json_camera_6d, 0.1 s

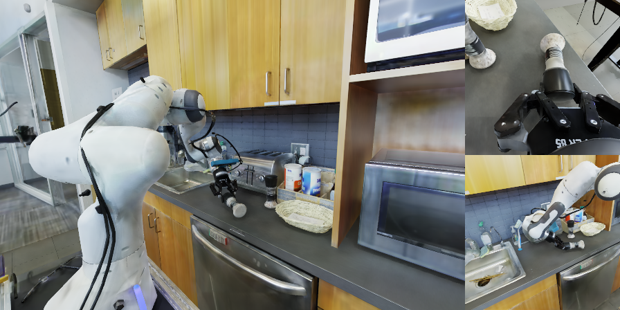R -19 212 962, 31 78 -55, -92 9 -39, 54. Camera 421, -3 -98 -18
{"arm": {"position": [-0.019, 0.212, 0.962], "rotation": [0.251, -0.620, -0.744, -0.917, 0.093, -0.387], "gripper": 0.054}}

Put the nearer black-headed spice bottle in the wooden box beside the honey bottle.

{"arm": {"position": [-0.005, 0.185, 0.951], "rotation": [0.225, -0.431, -0.874, -0.953, 0.090, -0.289], "gripper": 0.013}}
